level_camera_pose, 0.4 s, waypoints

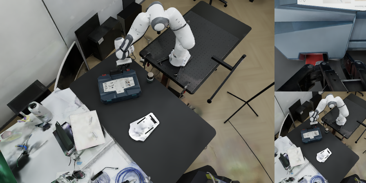R -127 1443 958, 10 93 -34, -97 1 -24, 30. Camera 1520, 0 89 45, 100 0 0
R468861490510593466403501476030

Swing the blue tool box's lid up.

R468852488507596473403501476000
